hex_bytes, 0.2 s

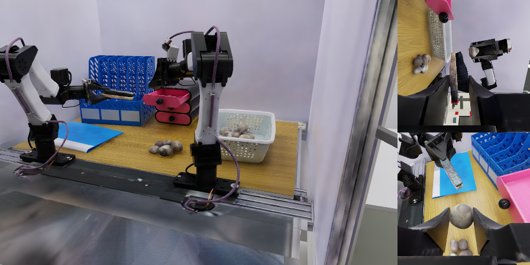R -170 237 1133, -87 19 45, 48 16 86, 39. L -369 286 1176, 96 1 29, 1 -100 1, 32. Camera 493, 0 36 93, 100 0 0

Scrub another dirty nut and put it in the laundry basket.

6CC8AF59267C69690EFFF7FB803802800800800FFF
